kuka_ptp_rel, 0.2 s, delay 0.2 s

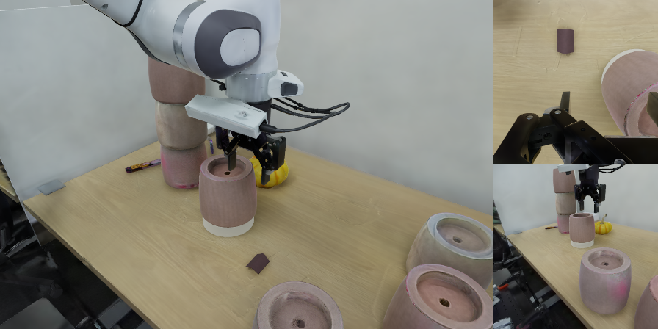R joints -4 -4 -2 -128 3 126 -10, 512 -52 202, 0 3 -100, -3 100 3, 77. Camera 76 -368 556, 69 50 -52, 59 -81 0

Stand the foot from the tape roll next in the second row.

PTP_REL {A1 0.82, A2 1.87, A3 0.46, A4 1.10, A5 -0.33, A6 0.83, A7 1.72}
GRIP(76.3)
